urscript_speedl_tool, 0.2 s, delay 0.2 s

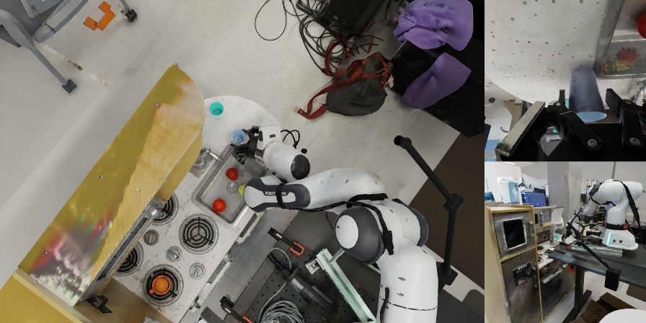R -12 1454 301, -50 78 38, -61 0 -79, 60. Camera 1562, 0 99 15, 100 0 0

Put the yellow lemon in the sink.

speedl(in_tool([-0.001, 0.001, -0.005, 0.00, 0.00, 0.00]), a=5)
rq_move(243)
